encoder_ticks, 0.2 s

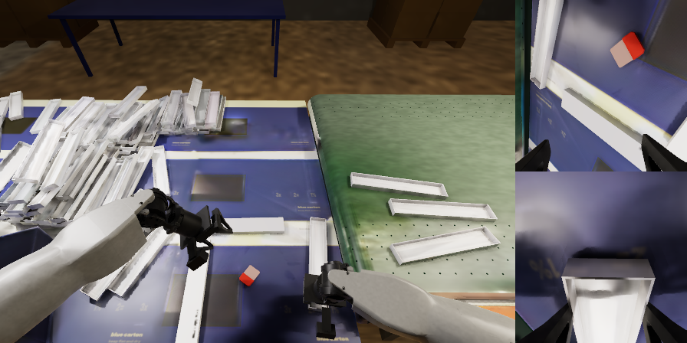R joints -26 -45 68 111 64 18 77, 398 -114 24, 18 -4 -98, 14 99 -1, 54. L joints 26 58 -47 -107 -31 -36 48, 494 161 170, 10 -60 -79, -25 75 -61, 71. Torso joints -310. Base. Camera 156 59 786, 69 0 -73, 0 -100 0
1752,1541,2825,3311,2781,2249,2920,54,2346,2707,1514,827,1692,1636,2598,71,-310,0,0,2048

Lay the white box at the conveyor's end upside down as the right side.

1752,1531,2809,3340,2751,2250,2927,49,2346,2707,1514,827,1692,1636,2598,72,-310,0,0,2048
